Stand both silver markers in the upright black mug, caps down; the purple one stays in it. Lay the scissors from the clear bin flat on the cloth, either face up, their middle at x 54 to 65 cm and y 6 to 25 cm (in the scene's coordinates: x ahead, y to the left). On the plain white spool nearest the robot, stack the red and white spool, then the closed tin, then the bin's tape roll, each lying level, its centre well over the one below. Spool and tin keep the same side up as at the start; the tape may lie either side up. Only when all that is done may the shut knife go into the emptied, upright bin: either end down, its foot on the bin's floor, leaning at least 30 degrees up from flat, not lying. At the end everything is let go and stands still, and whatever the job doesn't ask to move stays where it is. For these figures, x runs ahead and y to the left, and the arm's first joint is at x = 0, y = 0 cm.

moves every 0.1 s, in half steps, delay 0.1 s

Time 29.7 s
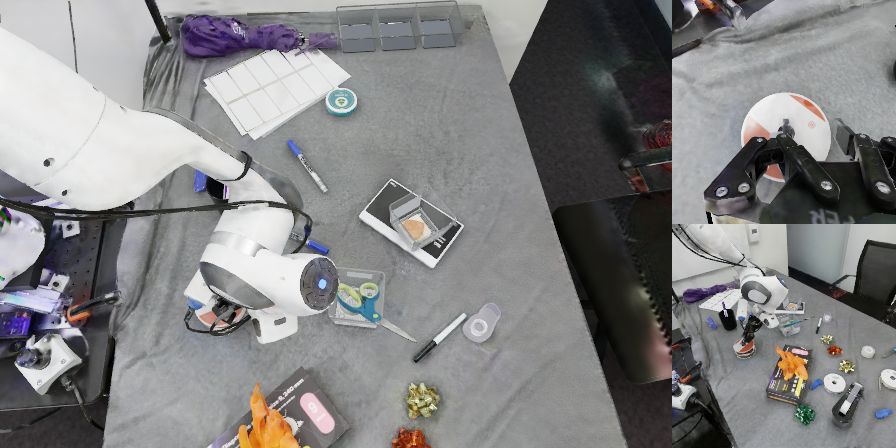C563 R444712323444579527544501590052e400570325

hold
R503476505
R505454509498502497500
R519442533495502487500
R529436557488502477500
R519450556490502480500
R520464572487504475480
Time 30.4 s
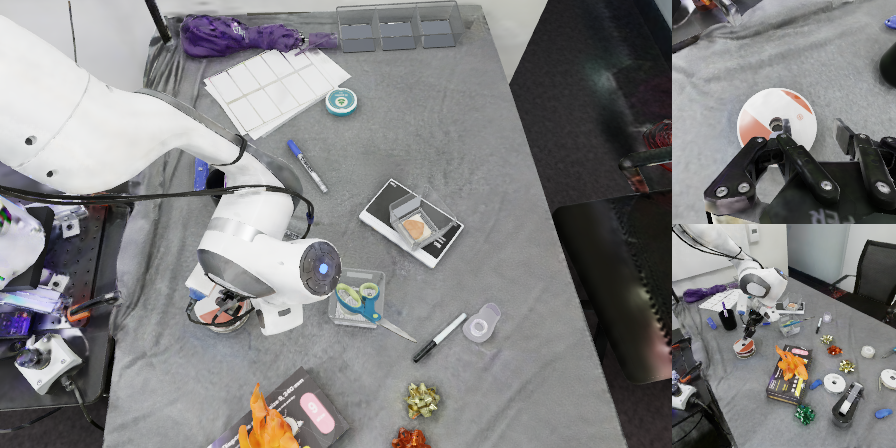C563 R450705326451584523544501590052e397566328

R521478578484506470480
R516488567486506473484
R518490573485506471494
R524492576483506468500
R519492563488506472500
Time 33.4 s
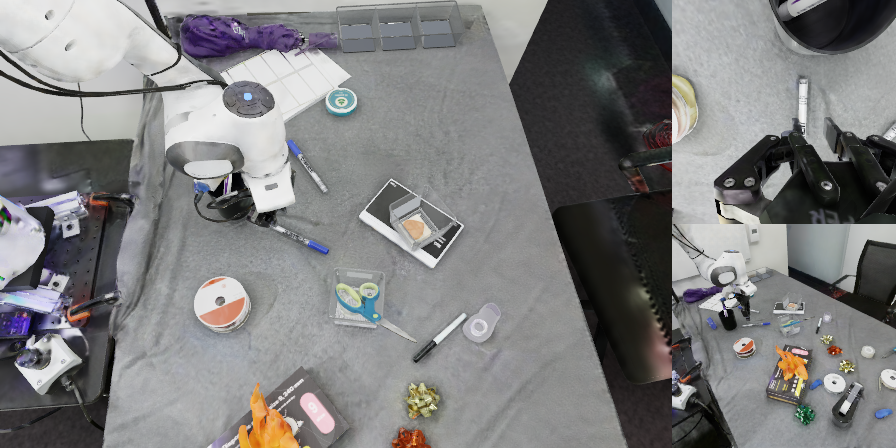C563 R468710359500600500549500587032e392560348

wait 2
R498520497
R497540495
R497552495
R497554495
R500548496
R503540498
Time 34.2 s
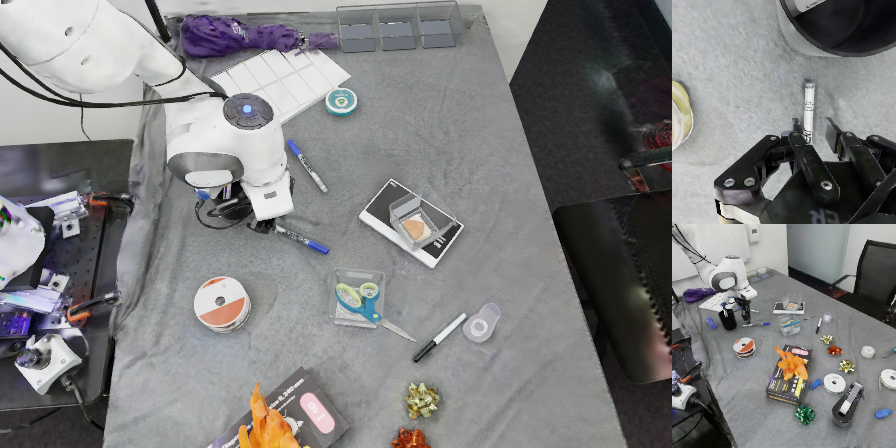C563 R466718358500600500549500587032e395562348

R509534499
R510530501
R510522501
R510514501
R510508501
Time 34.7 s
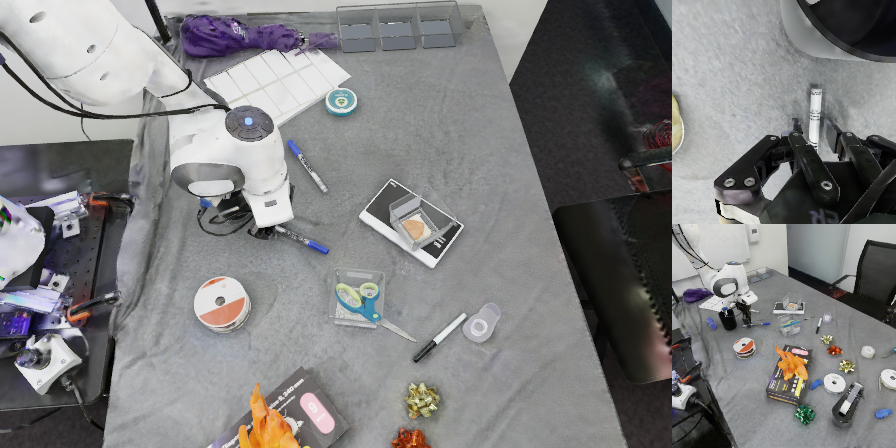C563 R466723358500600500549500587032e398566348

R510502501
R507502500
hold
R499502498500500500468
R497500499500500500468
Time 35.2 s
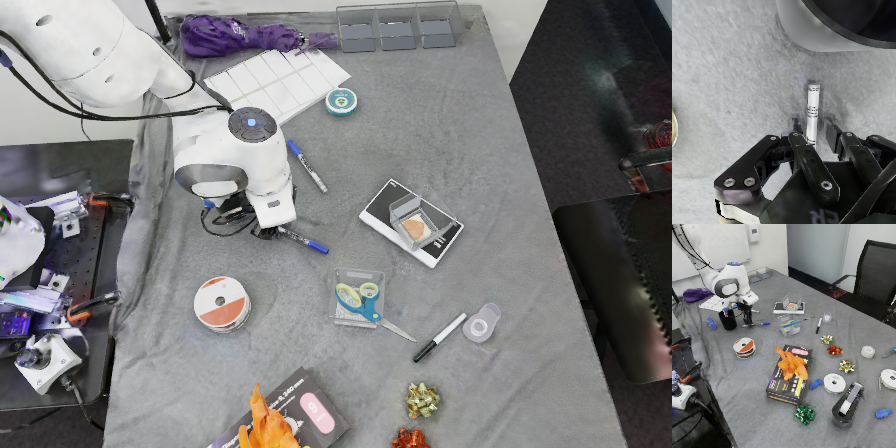C563 R468723358500600500549500587028e399566348

R497500499500500500472
R499498498500500500482
R497474499500500500489
R497450499500500500489
R497414499500500500489
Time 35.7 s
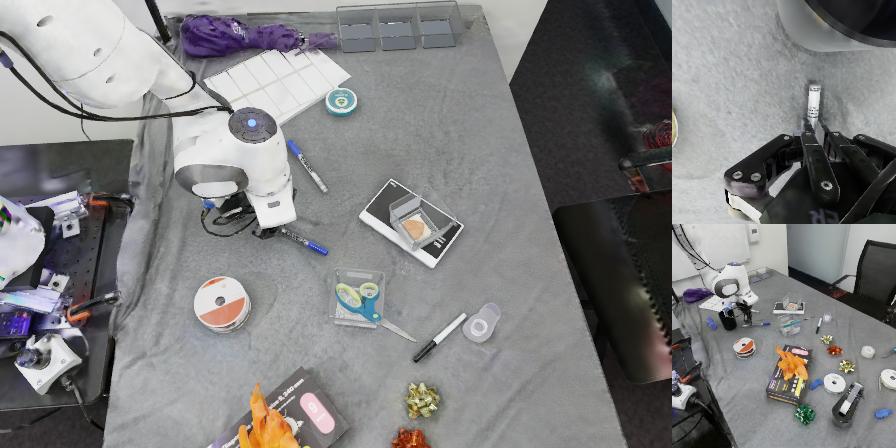C563 R468722358500600500549500587011e397565348

R495384499
R488378500
R481386500
R474420499
R469454499
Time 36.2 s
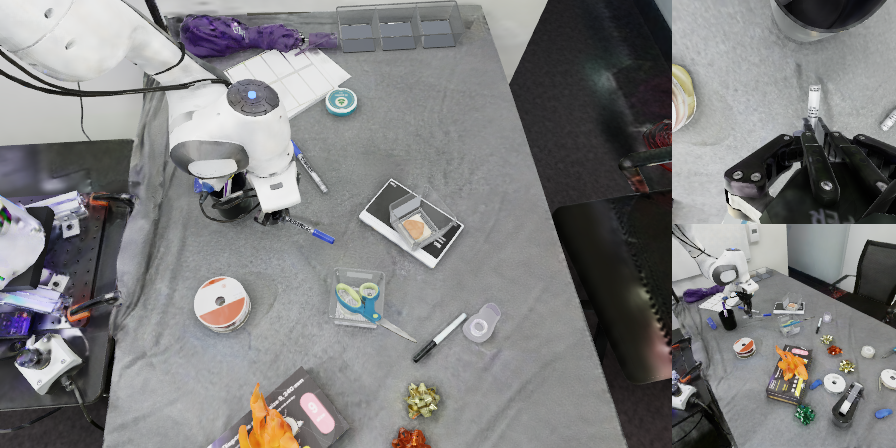C563 R471706358501600500549500587011e391558347

R470478501
R473490502
R478492502
R480490502
R485488502
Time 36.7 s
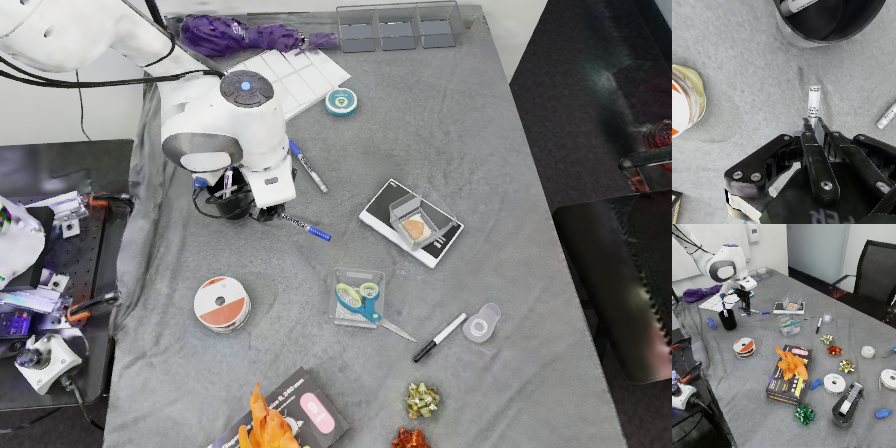C563 R469704358501600499549500587011e387556347

R488488503
R493490504
R497494502
hold
hold
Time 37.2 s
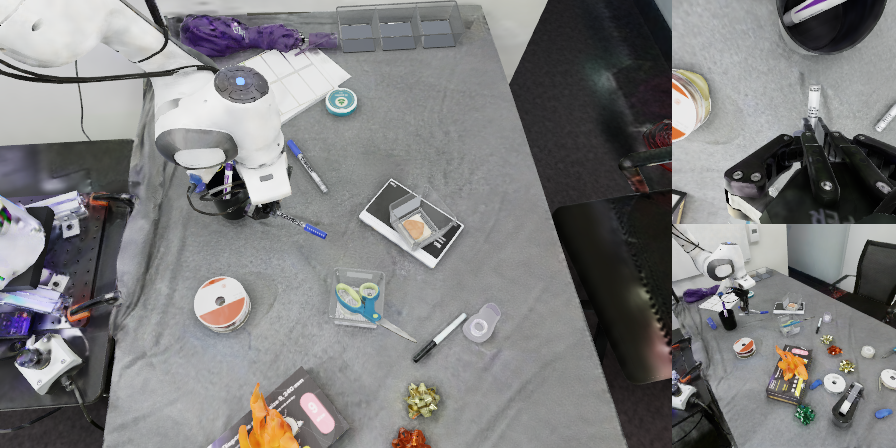C563 R467702358500600500549500587011e386555347

R502504499
R502504499
R503504501
R503504501
R503504501
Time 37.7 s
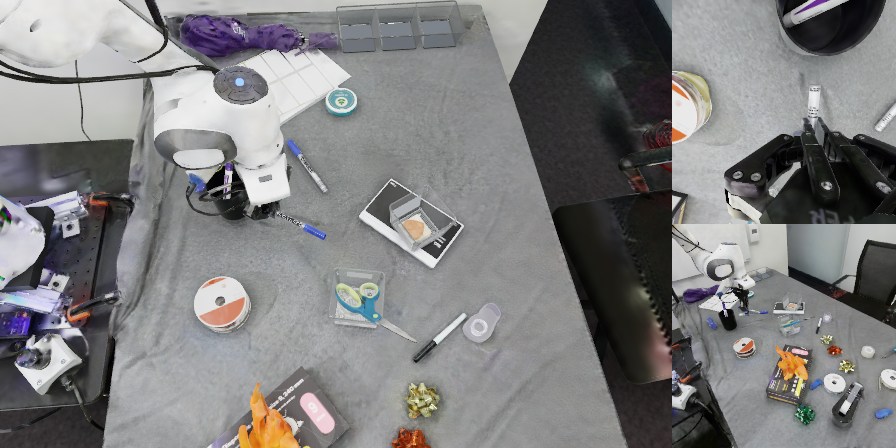C563 R467702358500600500549500587011e386554347

R503504501
R504504500
R504504500
R500488500501494509490
R497472502504492519490
R489450504507488531490
R485430506510484536490
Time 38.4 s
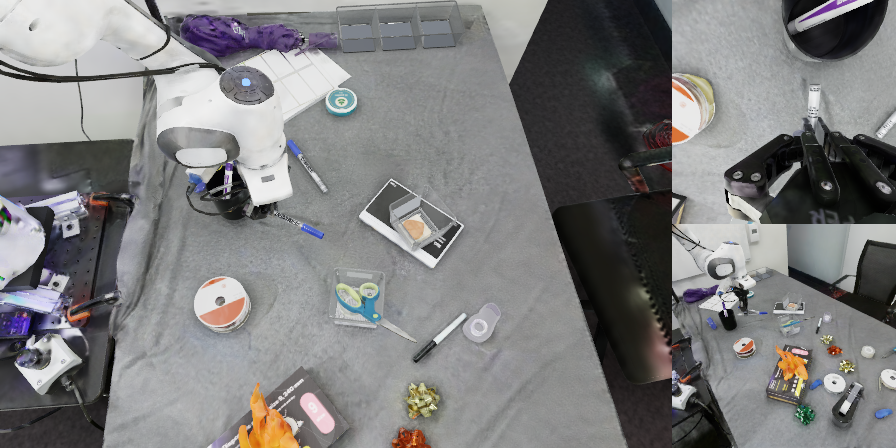C563 R465701358492600501546503589011e385554346

R476420510510482541490
R468416512511480542490
R462420514510480545490
R459424513510480545490
R460428512510480545490
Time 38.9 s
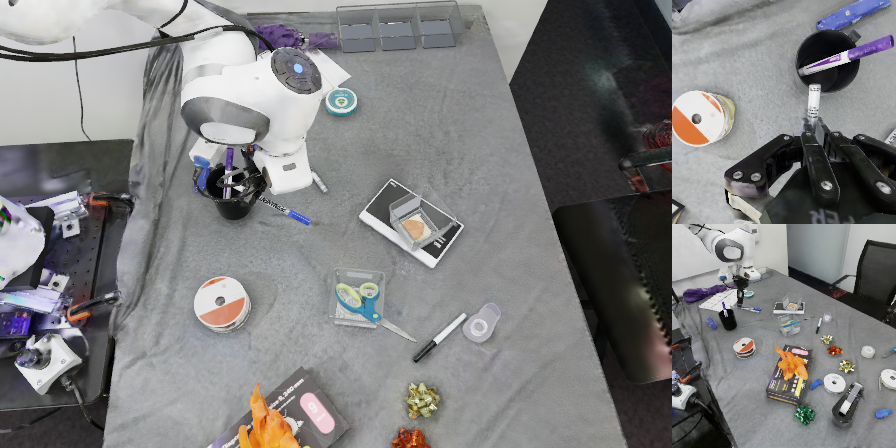C563 R457686361463593505533507594011e385554344

R460434512510482545490
R462442511509482546490
R462448511509482546490
R460452512509482546490
R460454512508482549490
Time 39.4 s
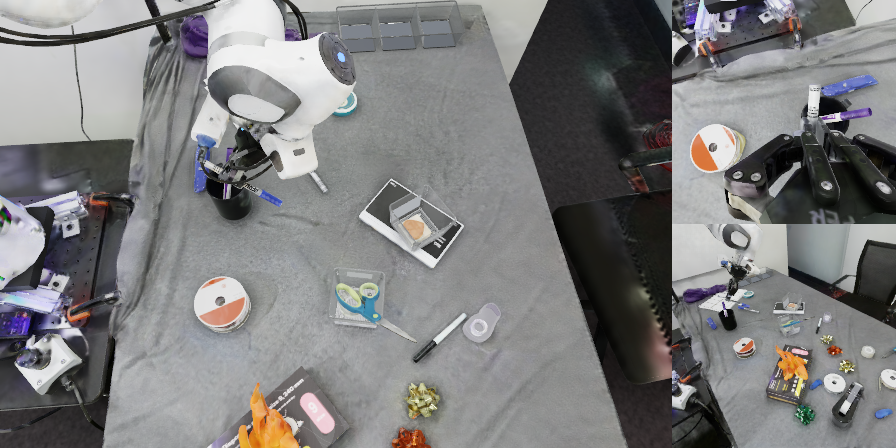C563 R445673363437577505517507598011e388556344

R456458512507482547490
R456460512507482547490
R453466514507482547490
R453470514507482547490
R459486513505484544490
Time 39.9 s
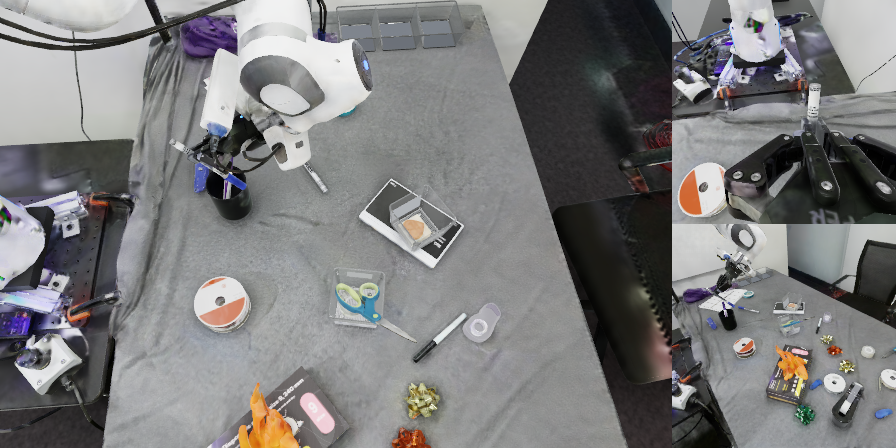C563 R433663366416554500502502600011e395562345

R465502511503484540490
R486530508500488528490
R505550504497492518490
R521564499493496509490
R527568495492496502490
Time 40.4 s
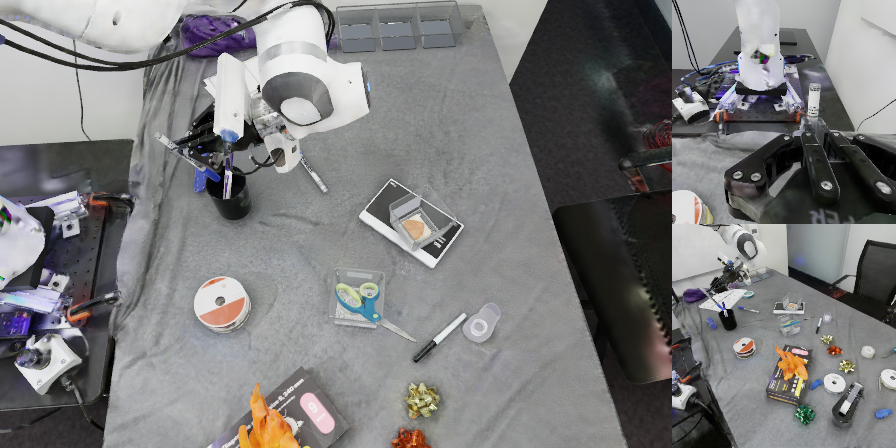C563 R428666369407538498496496600011e402570345

R531570493491496501490
R534572491489496497490
R532560491488496495490
R529558490488496495490
R527556491488496495490
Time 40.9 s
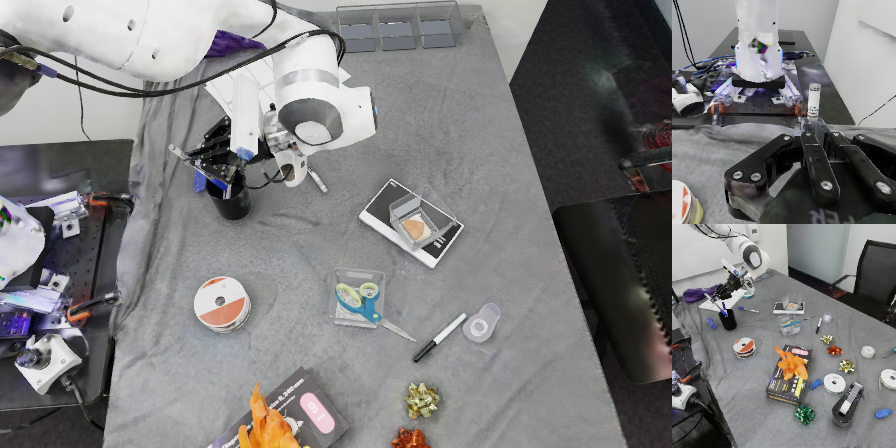C563 R431674370406535499497495600011e407577345

R526554489487494494490
R523548488487494494490
R523548491487496494490
R521546492489496493490
R520546490487496494490
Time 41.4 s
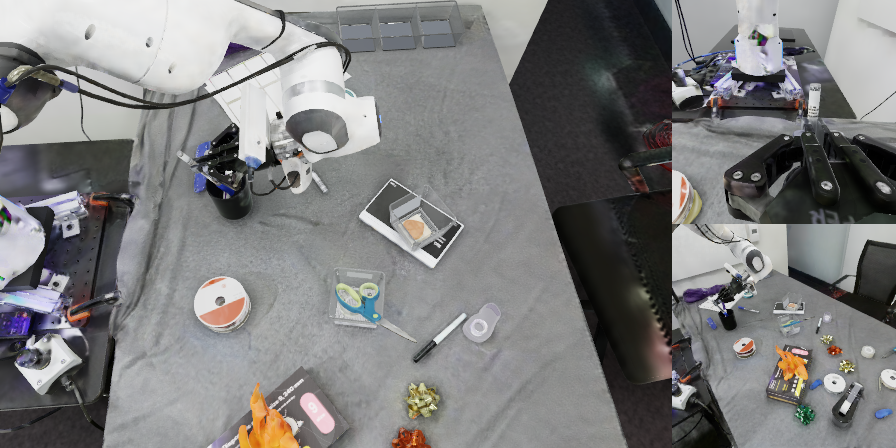C563 R432679370406535499497495600011e410581346

R519544489487494494490
R519544489487494494490
R519542489487494494490
R516536488487494494490
R515530486487494494490
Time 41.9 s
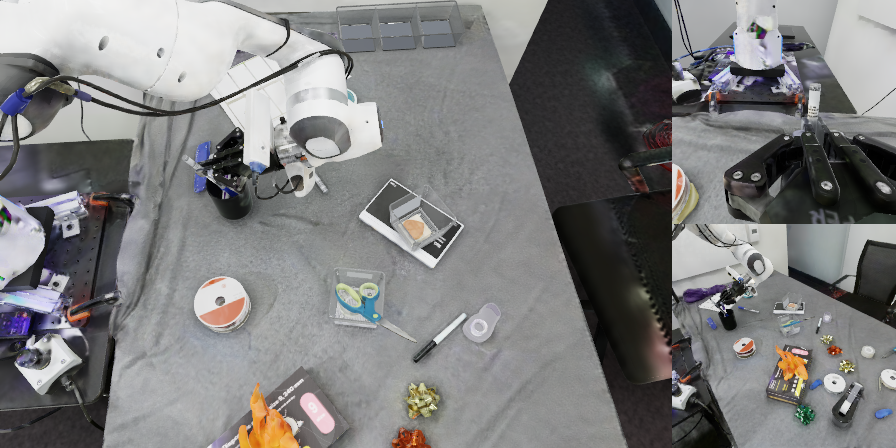C563 R433682370406535499497495600011e411584346

R514526485487494494490
R512524486487494494490
R512522486487494494490
R510520489488496495490
R506514494491498496490
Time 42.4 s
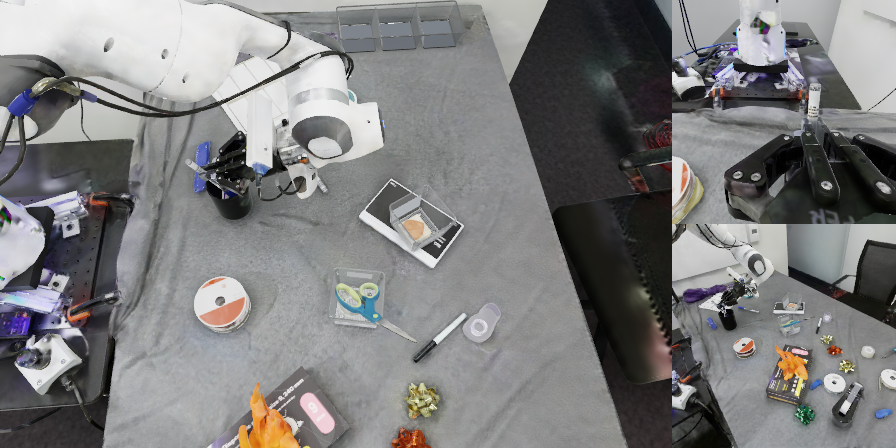C563 R435685369407537496494497600011e412585347

R503508498493500500490
hold
hold
R499496498
R499494498
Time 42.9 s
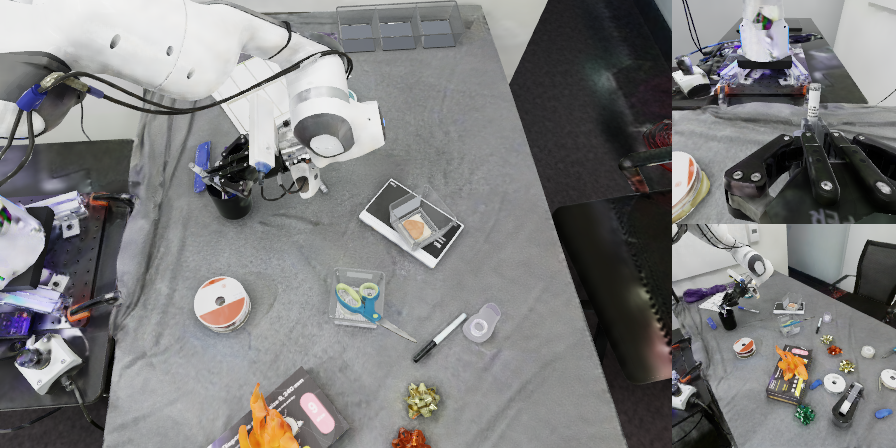C563 R436686368408538494494501600011e412586348

R497494499
R497494499
R496494500
R496494500
R497496499
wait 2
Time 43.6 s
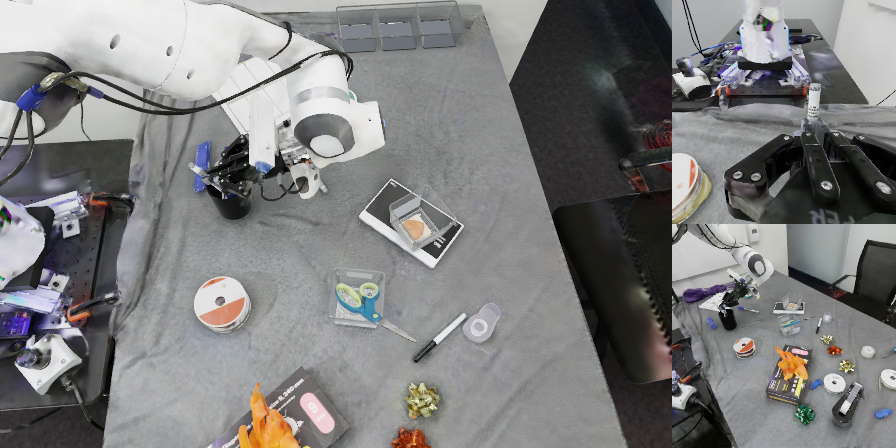C563 R435686368407537494494501600011e412586348

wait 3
R498498504
R499498505
R499498505502500499526
R499498503502500499526
R499500503502500499525
R500500500502500499515
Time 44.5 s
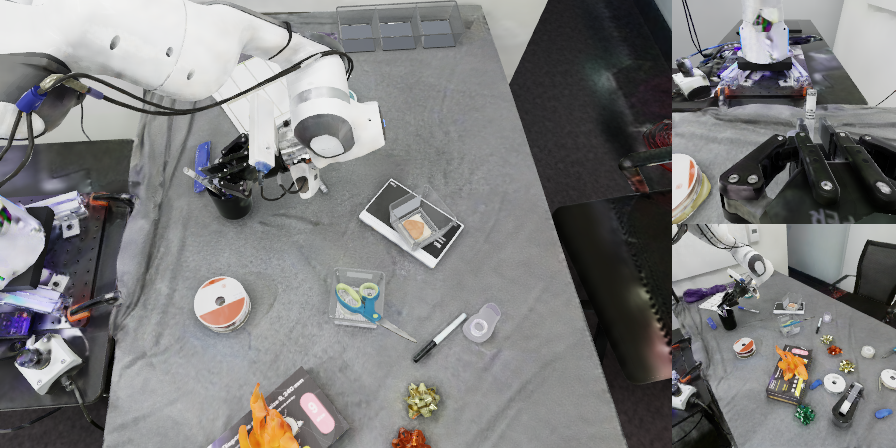C563 R435686368407537494494501600030e412586348

R500500500500500500506
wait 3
R524490502
R548480502
R573478510498508497500
R592486518495516491500
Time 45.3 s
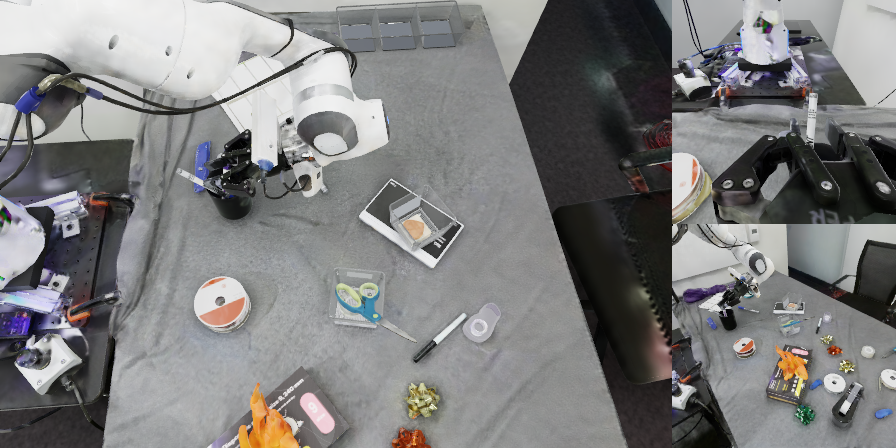C563 R439682368408538495495500600036e413587347

R596504529492528486500
R595520534490538483500
R586530535489544481500
R581538535488546479500
R574540535487546478500
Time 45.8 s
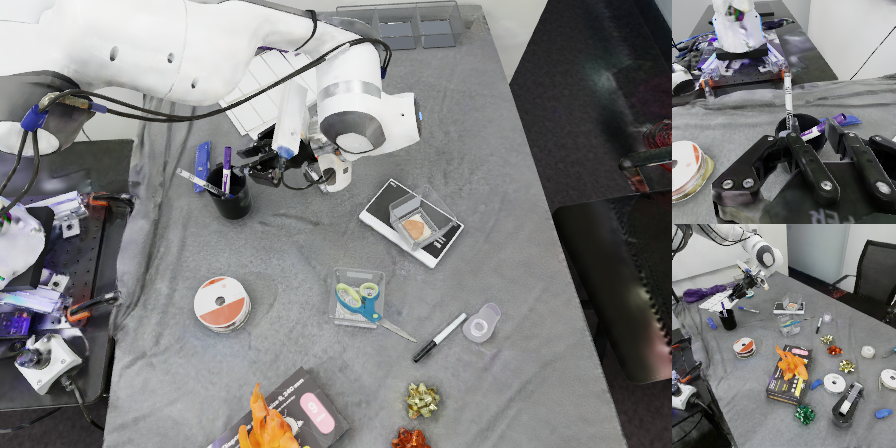C563 R454682374414549512516504599036e414591346

R570540535484546477500
R565538536484546477500
R560534534484546477500
R553530534484546477500
R548528530484546477500
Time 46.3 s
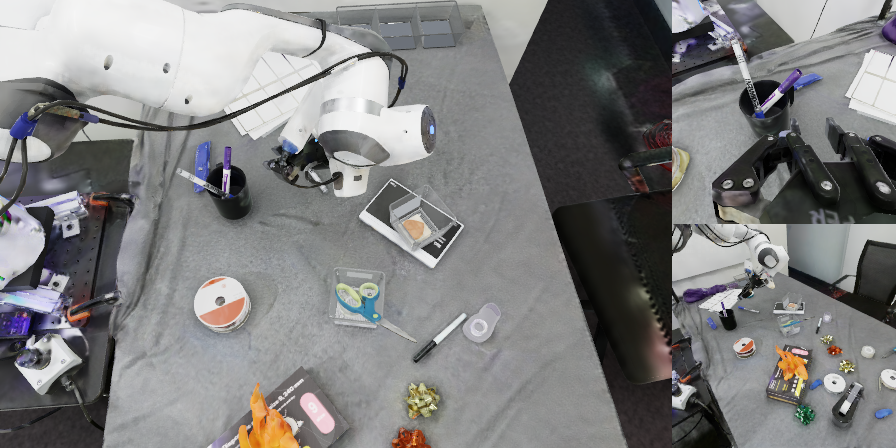C563 R469689382429562532545506589036e414590344

R542528528484548477500
R541530527484548477500
R539536526482548478500
R538540524482546478500
R534548522483542480500
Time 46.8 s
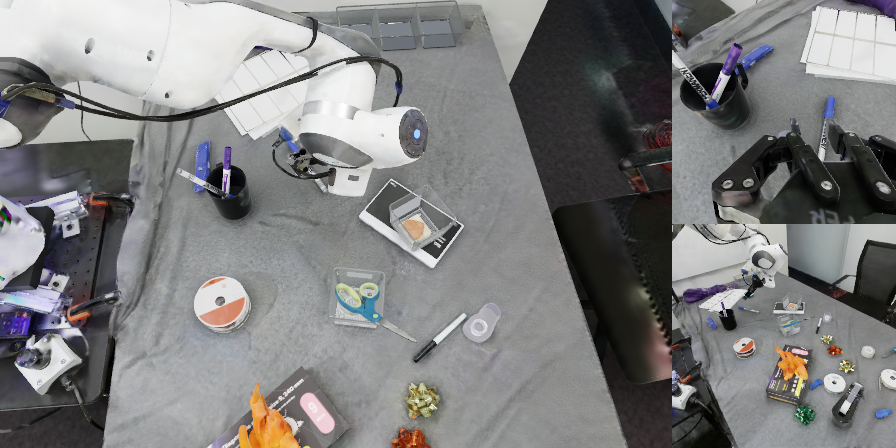C563 R480694389451574546571503571036e411584344

R527552519484536481500
R520550514485528486500
R510540508487522489500
R504536502489514493500
R499530498492508495500
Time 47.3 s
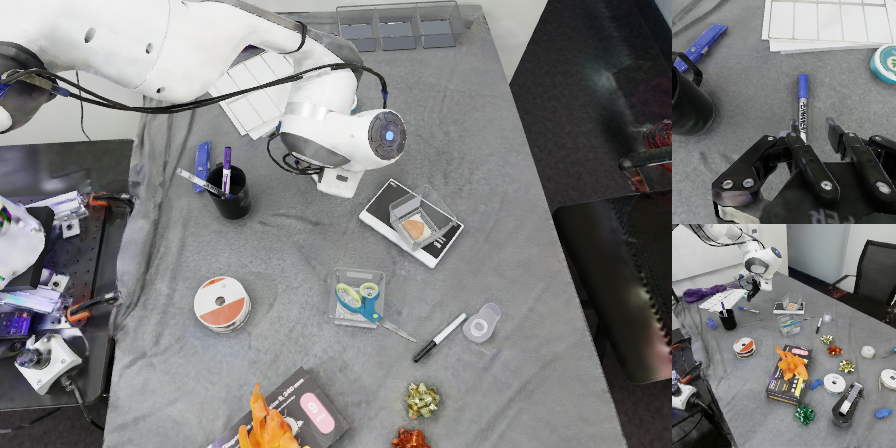C563 R486702393466581549583500556036e410581346

R497528495493506497500
R499526494493504497500
R500528496493504497500
R499530498493502497500
R500534500493502497500
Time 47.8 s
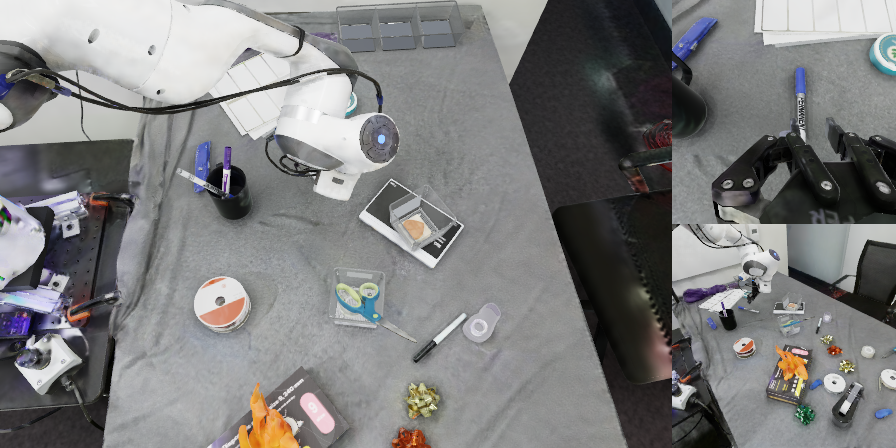C563 R486705393469582549584500554036e410581346

R500532500
R499528498
R499524498
R498520497
R501518497
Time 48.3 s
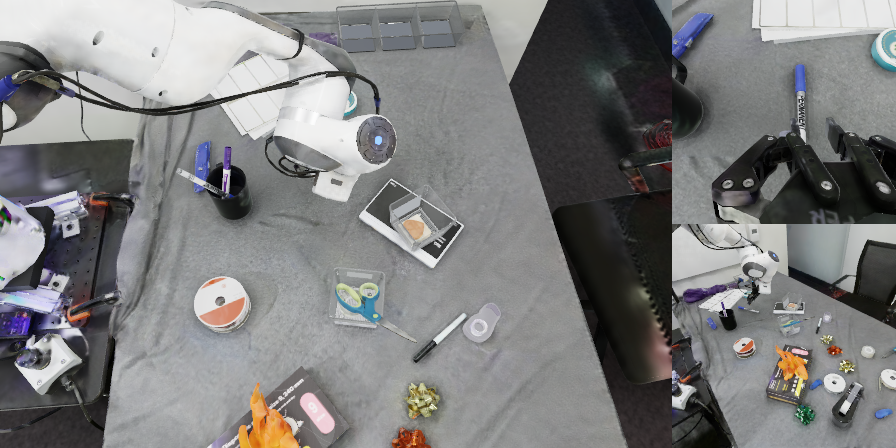C563 R486707393470582548584500554036e410582347

R499518498
R499516498
R498512501
R500506500
hold
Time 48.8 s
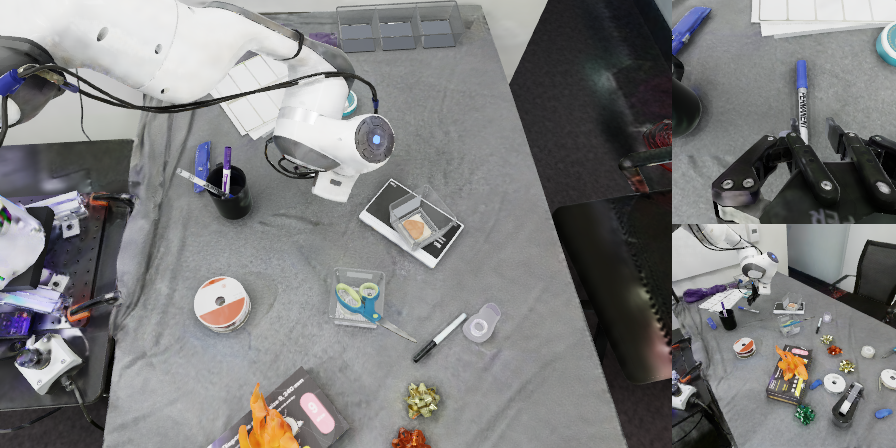C563 R486709393470583547584500554036e410582348

hold
R501496497
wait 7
R501518502
R501538502
R501550502
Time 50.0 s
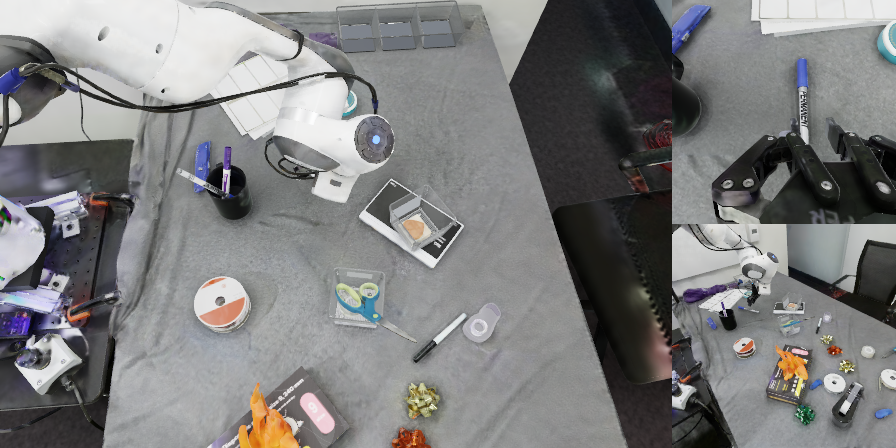C563 R486710393470583546585501553036e410583348

R504556502
R505554504
R508548505
R511544507
R511542507
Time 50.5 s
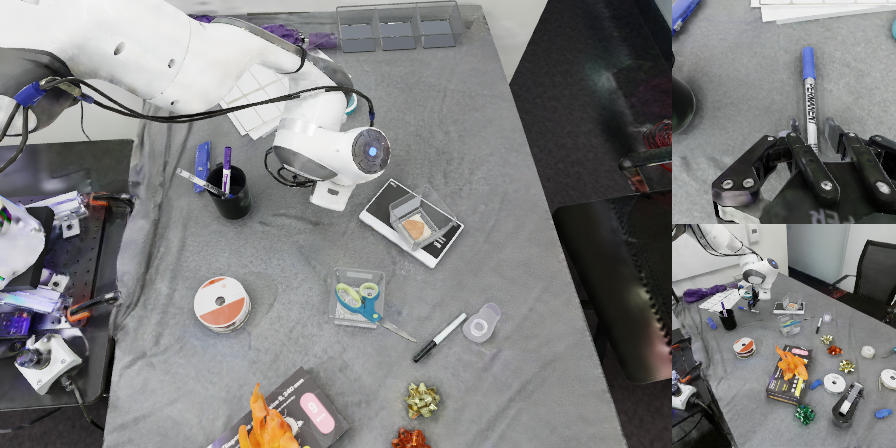C563 R485717392470583546585502553036e412586348

R511532507
R510524508
R511516510
R511512510
R508510509
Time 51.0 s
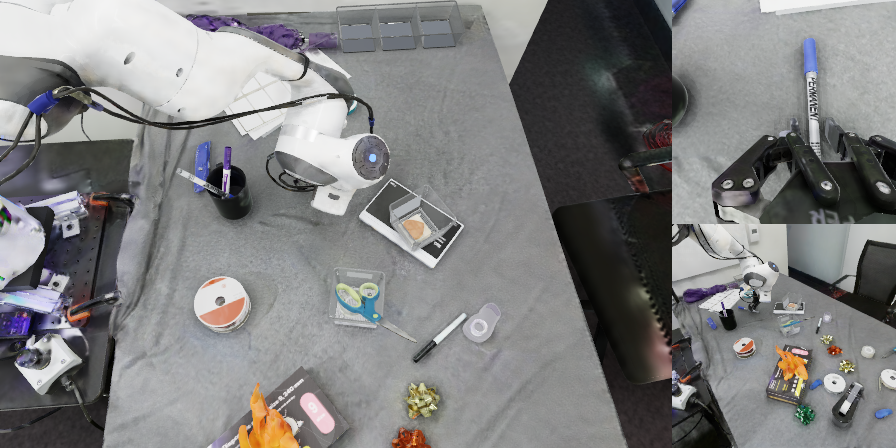C563 R485720392470583546585502553036e413589349

R508512509
R506512506503498498464
R505510504503500498464
R503506501503500501468
R502500499503500501478
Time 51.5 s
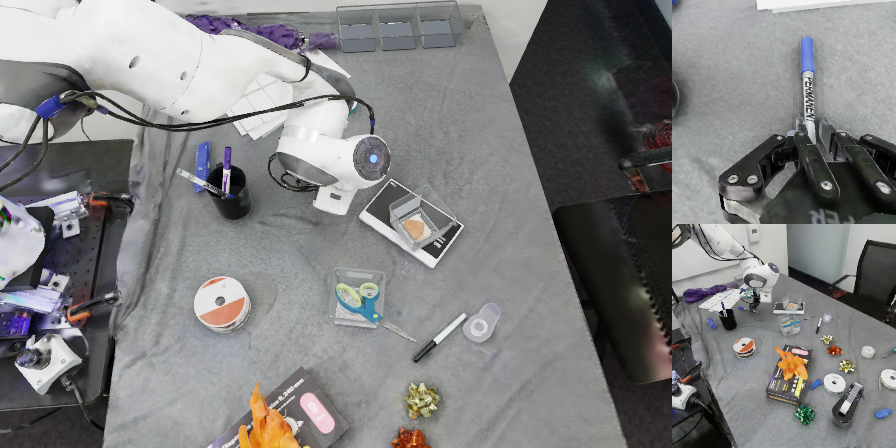C563 R486722393470583547584500554012e414590349

R502472499501500502488
R499448498501500502489
R495414499501500502489
R490384499499500503489
R485378498
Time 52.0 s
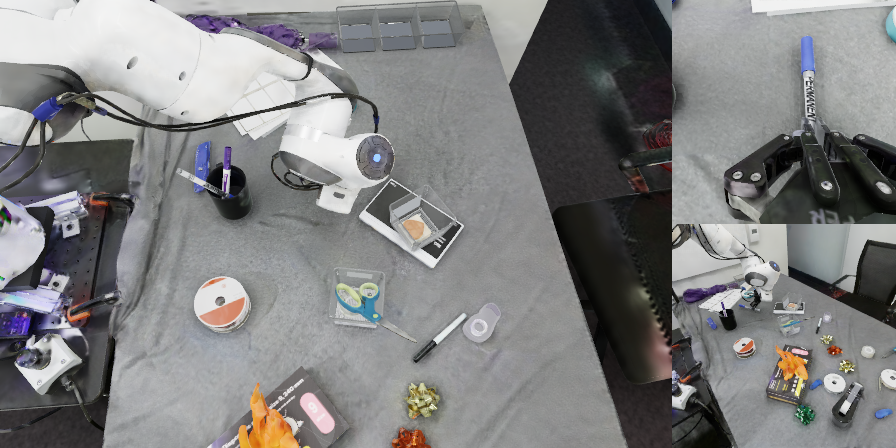C563 R489716393472583548584497554011e413588348

R476384495496500505490
R468420493495502508490
R464454491495502508490
R463478489493502509490
R465490488493502509490
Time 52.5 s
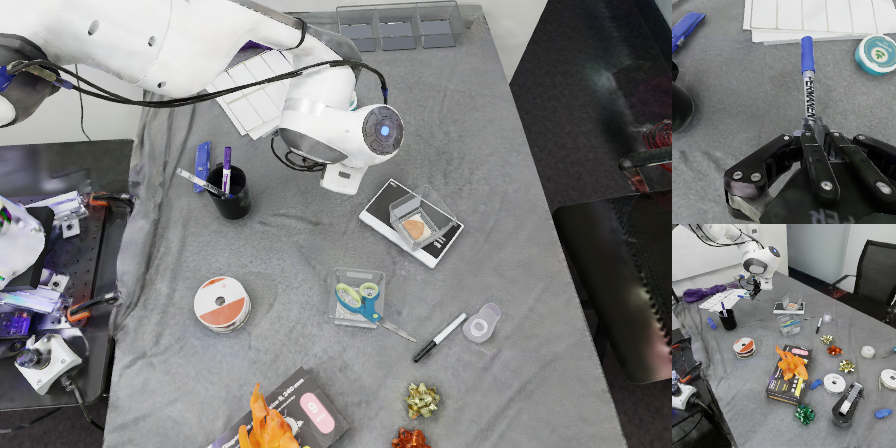C563 R490702394472582549584496555011e409581347

R468490489493502509490
R472488489494502506490
R477486488494502506490
R483486491495502503490
R489490493
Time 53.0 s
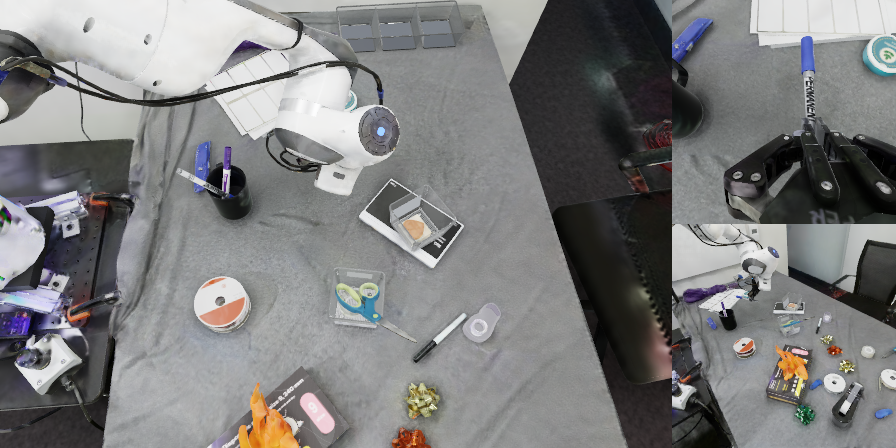C563 R487702393470582548584499554011e408579347

R495496496
hold
R503506498
R504506500
R506506499
